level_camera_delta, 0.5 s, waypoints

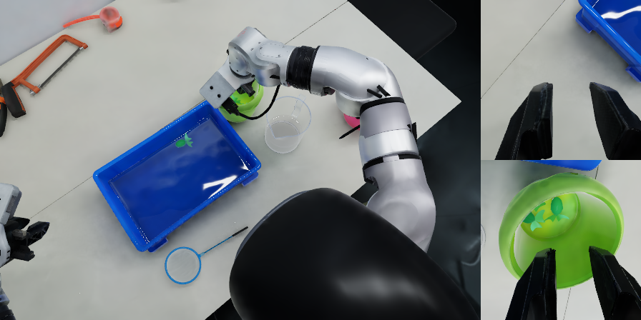R -9 607 371, -14 97 21, -69 -25 68, 28. L -337 537 67, 4 89 45, 98 5 -18, 31. Camera 726, 0 95 31, 100 0 0

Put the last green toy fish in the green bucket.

R442483441498508528503 L500500500500500500500
